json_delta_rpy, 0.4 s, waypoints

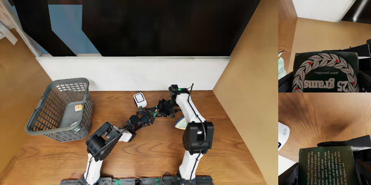R 383 -139 198, 5 57 -82, -98 20 8, 62. L 383 -127 197, 57 -82 6, 10 15 98, 62. Camera -40 -1 871, 67 -2 -74, -2 -100 1

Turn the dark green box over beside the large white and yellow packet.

{"right": {"position": {"x": 2.3, "y": 4.9, "z": -9.8}, "rotation": {"roll": -2.3, "pitch": 3.3, "yaw": -1.1}, "grip": 0.58}, "left": {"position": {"x": -3.9, "y": 3.4, "z": -9.8}, "rotation": {"roll": -2.2, "pitch": 3.8, "yaw": -1.7}, "grip": 0.59}}
